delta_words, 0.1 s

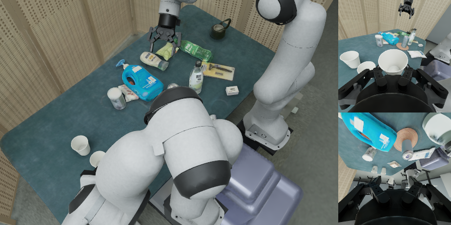R -24 846 813, -18 67 -72, 97 1 -24, 85. L -186 954 346, 24 48 84, 96 -21 -16, 64. Camera 1121, 1 86 52, 100 -1 0

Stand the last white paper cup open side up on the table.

R left 2 down 11 away 10 ccw 1 tipright 1 open 1 L left 2 down 42 near 18 tipnear 2 cw 4 tipleft 8
